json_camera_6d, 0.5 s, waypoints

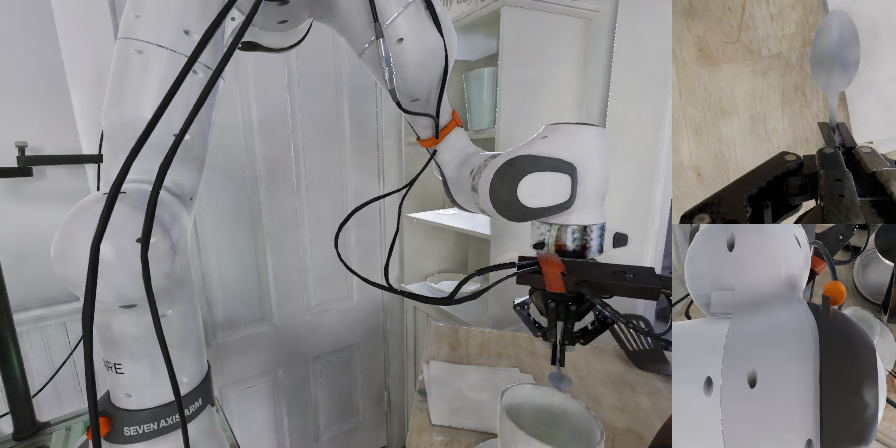R 343 205 518, 6 98 19, -87 -4 49, 6. Camera 390, -4 -98 -21
{"arm": {"position": [0.343, 0.205, 0.518], "rotation": [-0.490, 0.191, -0.851, -0.870, -0.041, 0.492], "gripper": 0.006}}

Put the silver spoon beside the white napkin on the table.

{"arm": {"position": [0.405, 0.242, 0.516], "rotation": [-0.256, 0.208, -0.944, -0.966, -0.011, 0.260], "gripper": 0.000}}
